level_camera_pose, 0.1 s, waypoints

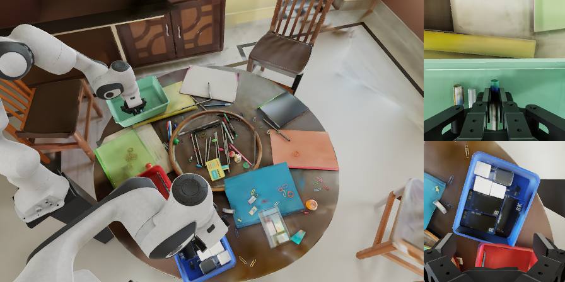R -42 805 180, 0 100 0, -73 0 -69, 85. L -385 1085 819, -4 100 3, -88 -3 -47, 9. Camera 1122, 0 86 51, 100 0 0
R490701295500600500427500431085 L404771455496600503412497453009

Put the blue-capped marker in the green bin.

L405770458497600506412500453000
